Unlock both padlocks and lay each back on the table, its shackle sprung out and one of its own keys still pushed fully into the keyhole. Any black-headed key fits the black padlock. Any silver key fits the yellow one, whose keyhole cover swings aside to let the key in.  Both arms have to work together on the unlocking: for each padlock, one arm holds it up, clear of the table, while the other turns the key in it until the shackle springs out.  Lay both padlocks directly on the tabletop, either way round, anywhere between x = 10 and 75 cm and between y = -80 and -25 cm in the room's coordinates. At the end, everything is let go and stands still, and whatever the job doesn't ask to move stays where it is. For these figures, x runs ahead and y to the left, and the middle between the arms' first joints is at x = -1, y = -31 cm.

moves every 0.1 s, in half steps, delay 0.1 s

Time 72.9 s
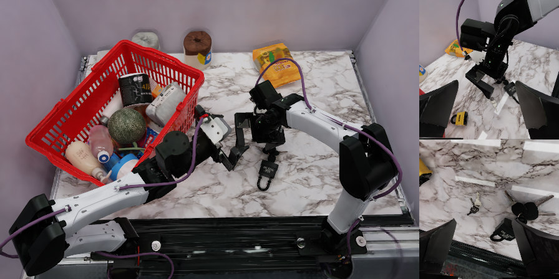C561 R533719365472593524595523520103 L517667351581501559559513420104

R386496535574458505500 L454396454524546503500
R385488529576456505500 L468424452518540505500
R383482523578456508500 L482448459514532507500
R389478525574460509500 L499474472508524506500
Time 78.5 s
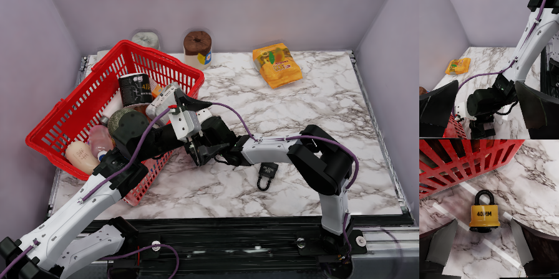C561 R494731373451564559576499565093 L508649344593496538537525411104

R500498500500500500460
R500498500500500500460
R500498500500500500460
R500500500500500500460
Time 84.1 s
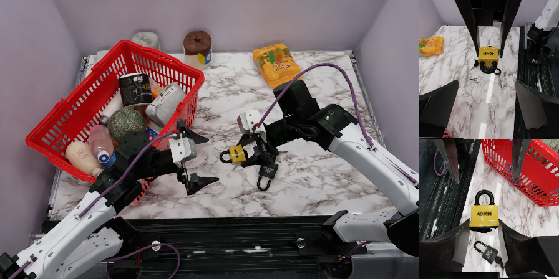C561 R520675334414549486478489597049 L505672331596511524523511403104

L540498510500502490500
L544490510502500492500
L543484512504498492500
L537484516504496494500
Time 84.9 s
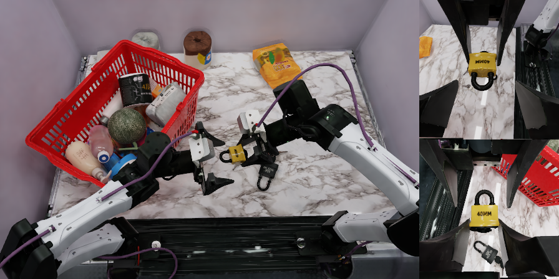C561 R520675335414549486478489597049 L515678332597512520520507402104

L523466513508496492500
L525466513506496494500
L525462515508496492500
L519458513508496492500
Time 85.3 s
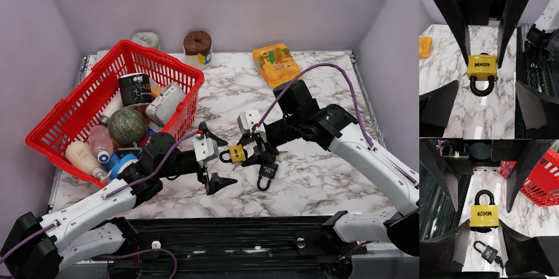C561 R520675335414549486478489597049 L517679333597512521520507402104

L513456513508496492500
L510456510508496492500
L510456508508496492500
L508460508508496492500
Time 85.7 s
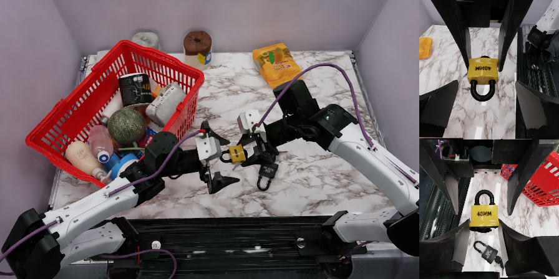C561 R520675335414549486478489597049 L518678334597512521521508402104

L508460508506498492500
L506464508506498494500
L504478506504498496500
L502494502
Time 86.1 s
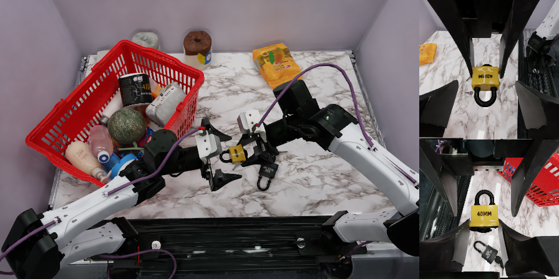C561 R520675335414549486478489597049 L519673335597508522522510403104

L500504500
L500506498
L500506500
L500506498
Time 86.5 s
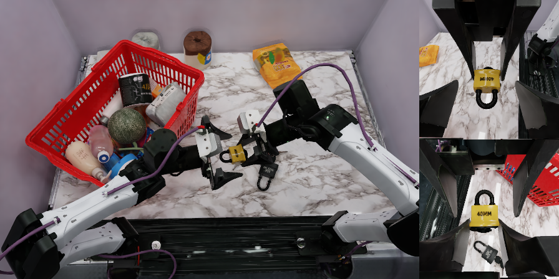C561 R520675335414549486478489597049 L519673335597507523522511403104

L500506498
L498504498
L498506500
L498506500
L498506500
L498506500
L498504500
L498504500
L498504500
L498504500
L498504500
L498504500
L498504500
L500504500500500500460
L500504500500500500460
L500504498500500500460
L500504500500500500460
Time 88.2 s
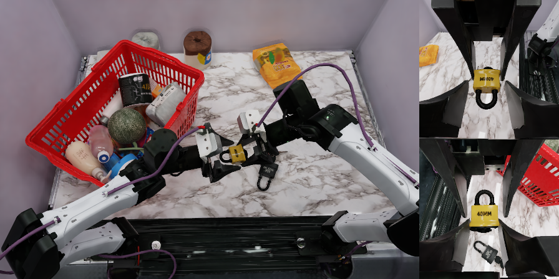C561 R520675335414549486478489597049 L519673335597508523522510403063

L498504500500500500460
L498504500500500500460
L500502498500500500460
L500502496500502500460
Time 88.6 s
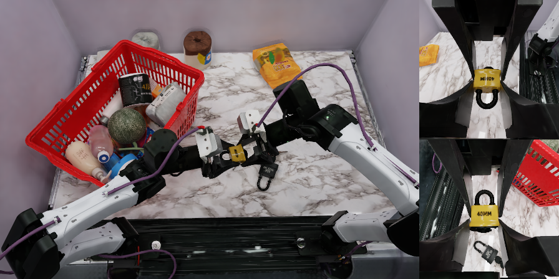C561 R520675335414549486478489597049 L519673335597508523523511403044

L500502498500502500460
hold
hold
L500502496
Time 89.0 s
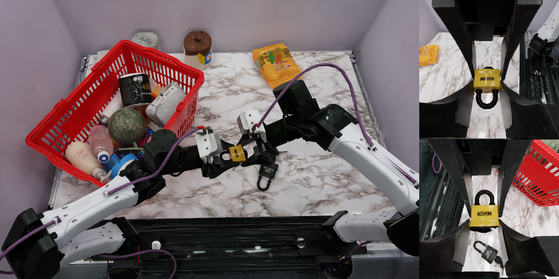C561 R520675335414549486478489597049 L519673335597507523523511403044

L500502496
L500502496
L500502496
L500502496
L500502496
L500502496
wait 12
R500500500500498500540
R500500500500498500540
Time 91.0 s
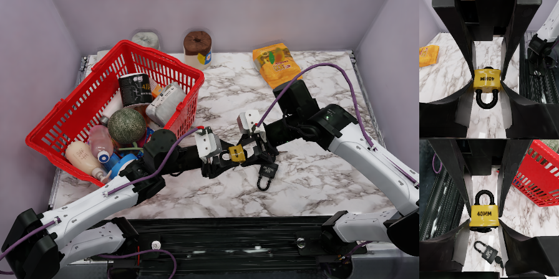C561 R519675335414549486478489597049 L519673335597507523522511403044

R512502503500498500540
R526514499496498496512 L502480510504494496490
R540528492495502488508 L505460518510492490490
R551534482495506480505 L505458518511492488490
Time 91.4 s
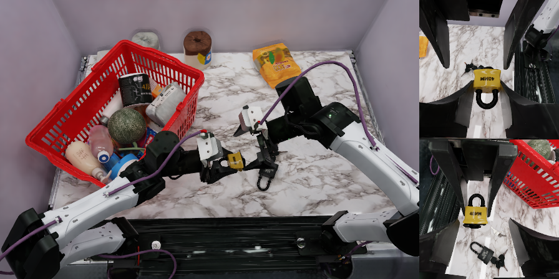C561 R520672337413548488478485596093 L519679332597514519518506402044

R548538468495508472500 L505458518510492490490
R546538462500512466500 L505460516510494490490
R542540462500514464500 L505464512508496490490
R536540468497514468500 L506470508506498492490
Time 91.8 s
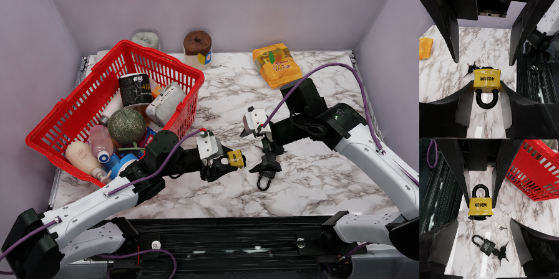C561 R524673335416553491480484597095 L519676334597511522521508403044

R529540475493512474500 L504482504
R521540481491512480500 L502496500
R515538479491508482500
R511536476491506484500 L500508498
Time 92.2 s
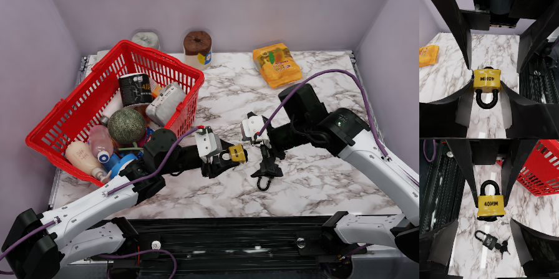C561 R524674332419558494481484597095 L519673335597507523522511403044

R509534478493506486500 L500508498
R511532482493508488500 L500506498
R513532487495508488500 L500506498
R516532491495506488500 L498506498
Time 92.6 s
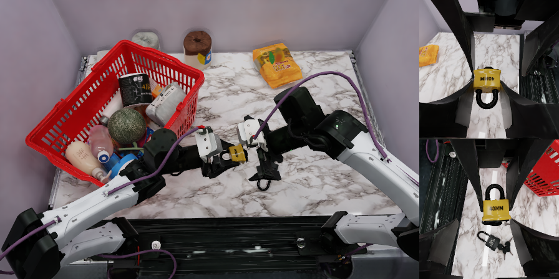C561 R523674330420560494481485597095 L519673335597507523522510403044

R516534493495506488500 L498506498
R516534493495506488500 L500506498
R516534493495504488500 L500506498
R516530493494504490500 L498506498
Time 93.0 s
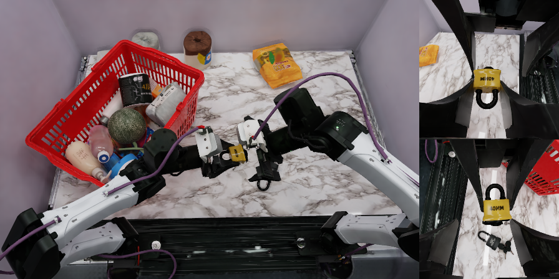C561 R523675330421561495482486597095 L519673335597507523522510403044

R512520493496502494500 L498506498
R508510494 L498504498
R506504494 L498504498
R502502496 L498504498
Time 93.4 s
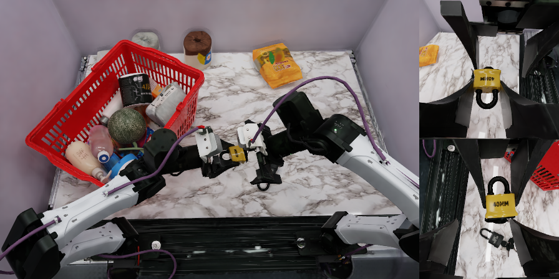C561 R525678329422563495483487598095 L519673335597507523522510403044

L498504498
L498504500
hold
hold
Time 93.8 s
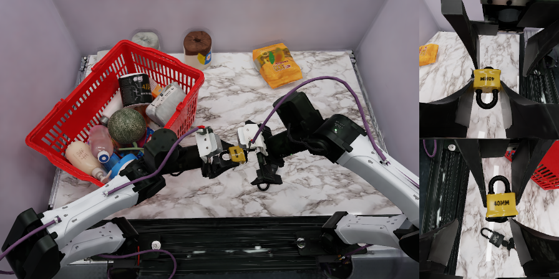C561 R525678329423563495483488598095 L519673335597508523522510403044

hold
R500500496500496498500
R498498494500492496500
R496498492500492496500
R492496492502494498500
R490492492
R490492494
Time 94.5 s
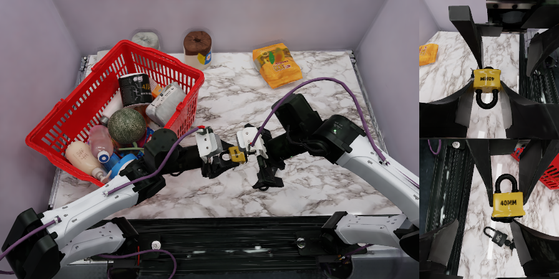C561 R525679327425565492481490598095 L519673335597508523522510403044

R494492492
R497492488
R499492486
R501494484
